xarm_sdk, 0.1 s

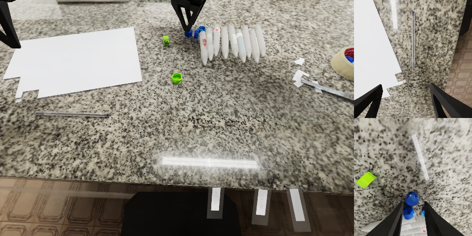R 634 -4 30, 0 -1 -100, 92 -39 1, 31. L 388 265 119, 1 0 -100, -100 3 -1, 69. Base. Camera 220 27 258, 50 0 -87, 1 -100 1
right.set_servo_cartesian([634.1, -3.5, 29.5, 179.7, 0.4, 67.2])
right.set_gripper_position(266)
left.set_servo_cartesian([388.0, 265.1, 119.0, -179.3, 0.2, -92.0])
left.set_gripper_position(589)
base.move(0.0, 0.0, 0.0)

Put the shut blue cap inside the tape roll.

right.set_servo_cartesian([634.8, -4.3, 22.2, 179.7, 0.3, 67.0])
right.set_gripper_position(277)
left.set_servo_cartesian([388.0, 265.1, 119.0, -179.2, 0.3, -92.0])
left.set_gripper_position(592)
